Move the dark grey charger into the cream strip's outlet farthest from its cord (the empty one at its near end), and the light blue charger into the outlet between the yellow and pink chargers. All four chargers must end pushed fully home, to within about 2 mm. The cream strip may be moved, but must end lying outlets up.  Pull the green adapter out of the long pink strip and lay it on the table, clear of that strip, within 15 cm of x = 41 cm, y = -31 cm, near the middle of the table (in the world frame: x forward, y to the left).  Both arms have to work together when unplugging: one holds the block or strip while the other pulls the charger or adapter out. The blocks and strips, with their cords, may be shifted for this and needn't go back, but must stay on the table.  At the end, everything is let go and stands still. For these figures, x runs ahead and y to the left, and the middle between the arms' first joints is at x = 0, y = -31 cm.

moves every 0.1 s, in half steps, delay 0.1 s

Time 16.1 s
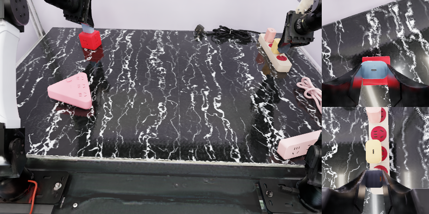C544 R610598433499565576600506496028 L429593464530558575593500463042

L499506499
L499506499
L499506499
L499506499
L499504499
L499504499
L500504497
L498504496
L498504496
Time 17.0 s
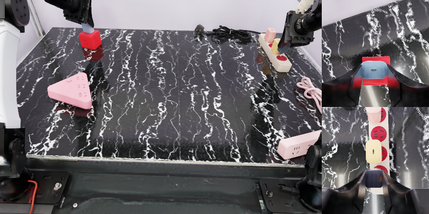C544 R610598433499565576600506496028 L429593465530558575593500463042

L511486491
R501500499 L521466487499498501490
R503502497 L570464461499492501490
R504506498 L617462438500486500490
R504512498 L659462417500484497490
R504518498 L682460413501484496490
